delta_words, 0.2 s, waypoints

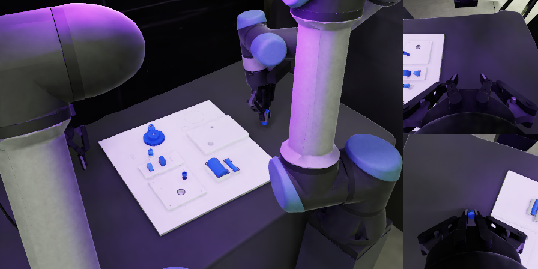R 184 781 1001, 20 97 -15, -58 0 -82, 15. L -321 743 735, 26 88 -40, -85 0 -53, 57. Camera 835, 0 65 76, 100 0 0

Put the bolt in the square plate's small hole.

R right 1 up 19 away 1 close 15 L right 0 open 1
